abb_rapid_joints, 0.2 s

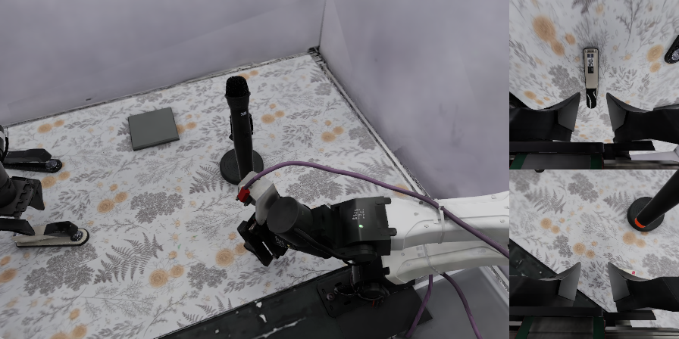R joints 66 42 25 -23 24 19, 150 -114 100, 67 47 -58, 58 -81 0, 55. L joints -1 104 84 -65 -16 -72, 345 317 94, 9 27 -96, 95 -30 0, 56. Camera -124 -19 729, 55 -19 -82, -34 -94 -1
T_ROB_R: MoveAbsJ [66.3,41.7,24.8,-22.5,24.2,19.5], vmax, fine, tool0;
T_ROB_R: g_MoveTo 55.4;
T_ROB_L: MoveAbsJ [-0.6,103.9,83.9,-64.9,-15.9,-72.0], vmax, fine, tool0;
T_ROB_L: g_MoveTo 56.2;

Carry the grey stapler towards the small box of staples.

T_ROB_R: g_MoveTo 55.6;
T_ROB_L: MoveAbsJ [0.0,104.8,80.2,-60.1,-14.8,-71.4], vmax, fine, tool0;
T_ROB_L: g_MoveTo 56.4;
